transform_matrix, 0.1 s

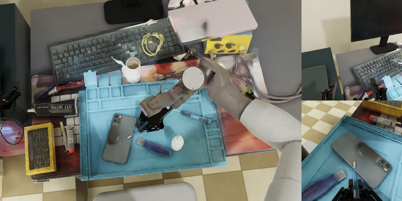R 359 -27 25, -34 68 -65, 90 44 0, 9. L 471 328 236, 92 -28 -27, -29 -96 2, 70. Camera 91 -23 1058, 33 -4 -94, -13 -99 0
right matrix: -0.289 0.896 -0.336 0.359 0.580 0.443 0.684 -0.027 0.762 0.002 -0.648 0.025; gripper: 0.009
left matrix: 0.264 -0.290 0.920 0.471 -0.063 -0.957 -0.284 0.328 0.963 0.017 -0.271 0.236; gripper: 0.070

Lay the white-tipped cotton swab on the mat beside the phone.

right matrix: -0.283 0.898 -0.338 0.357 0.580 0.441 0.685 -0.026 0.764 -0.002 -0.645 0.017
